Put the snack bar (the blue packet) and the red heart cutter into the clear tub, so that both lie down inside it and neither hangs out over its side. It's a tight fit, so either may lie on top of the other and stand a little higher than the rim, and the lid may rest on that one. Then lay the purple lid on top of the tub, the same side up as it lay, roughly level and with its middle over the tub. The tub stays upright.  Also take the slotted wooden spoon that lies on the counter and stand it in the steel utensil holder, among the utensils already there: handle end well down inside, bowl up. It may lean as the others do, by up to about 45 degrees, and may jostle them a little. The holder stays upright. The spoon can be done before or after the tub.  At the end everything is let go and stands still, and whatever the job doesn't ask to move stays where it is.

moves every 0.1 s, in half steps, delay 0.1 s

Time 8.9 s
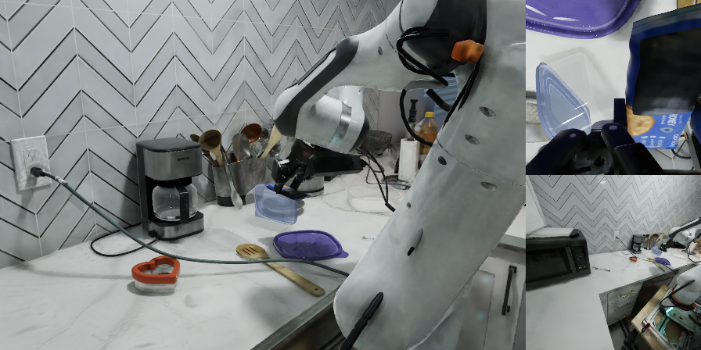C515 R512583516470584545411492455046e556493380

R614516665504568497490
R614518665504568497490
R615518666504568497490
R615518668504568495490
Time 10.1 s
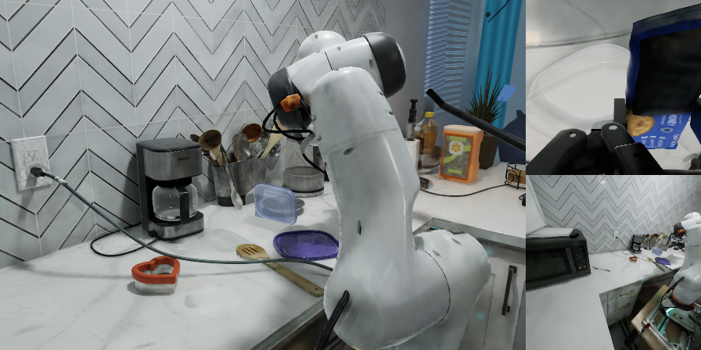C515 R566591578522584549417490555046e524517433

R582558635504542497490
R565558615504532497490
R538546587504520497490
R520532565504510497490
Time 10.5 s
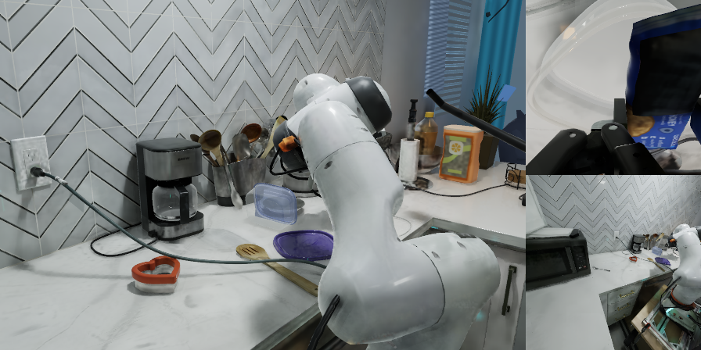C515 R578599592533584543429491570046e526534447

R505514545
R500502529
R498494519
R500492513
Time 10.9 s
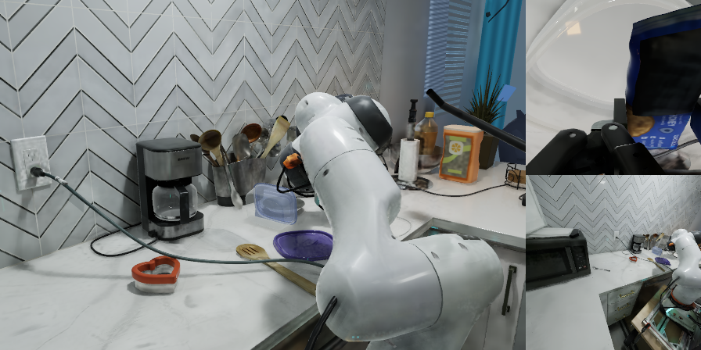C515 R579602596535583543430492571046e529541452

R501494512
R502498510
R503500508
R501502507
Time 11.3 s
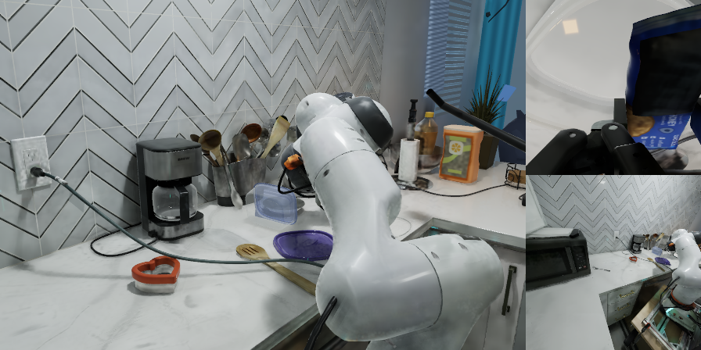C515 R579601597534583544431491571046e529542452

R500502504
hold
hold
hold
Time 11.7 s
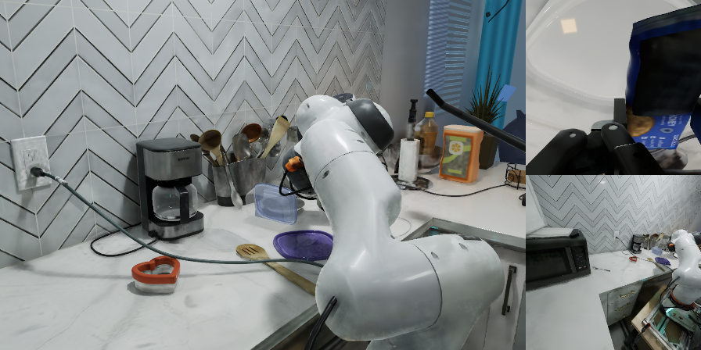C515 R579601598534583544431491571046e530543452

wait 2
R504500497
R507502499498500499490
R521504501495498496490
R532508507492496494490
R542512509489494490490
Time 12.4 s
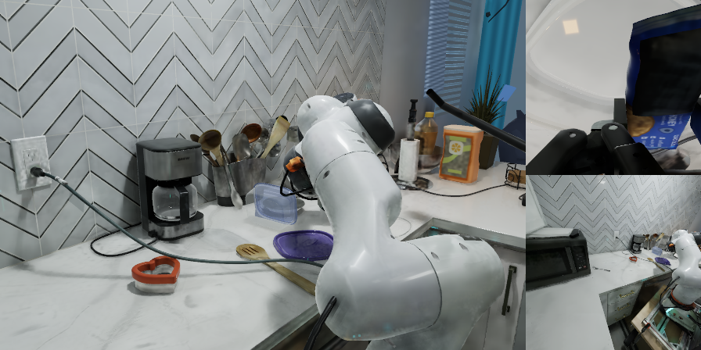C515 R581602598534584543431492572046e531544453

R547518514489494486490
R540534515491494487490
R532548516493494488490
R521562512496494489490
